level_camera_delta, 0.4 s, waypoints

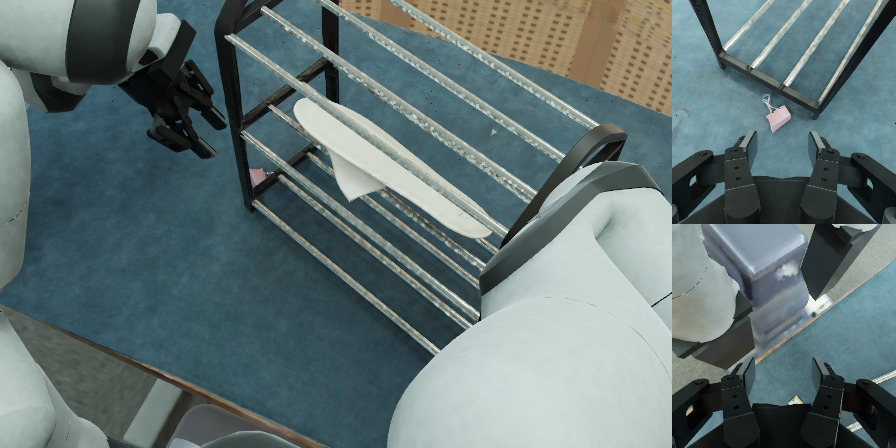R 183 808 314, -50 86 -11, -43 -14 89, 52. L -180 915 778, 57 81 -13, -22 0 -97, 47. Camera 1013, 0 83 56, 100 0 0

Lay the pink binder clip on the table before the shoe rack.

R522561522489532502504 L511514507499501497499
